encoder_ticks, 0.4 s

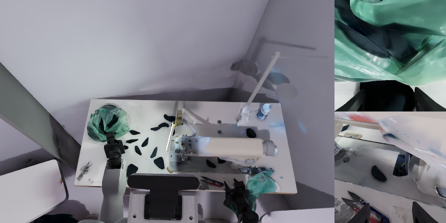R joints 51 3 -24 133 -1 -17 37, 277 -311 129, 85 23 -47, 26 -97 -1, 47. L joints -16 3 3 -106 17 40 -23, 503 313 13, 71 27 -66, 32 -95 -4, 54. Camera 26 -19 1409, 44 2 -90, 3 -100 -1
2631,2079,1770,3565,2036,1852,2464,47,1863,2085,2080,838,2236,2498,1790,54

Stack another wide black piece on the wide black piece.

2631,2079,1770,3565,2036,1852,2464,47,1820,2079,2073,780,2234,2510,1783,50
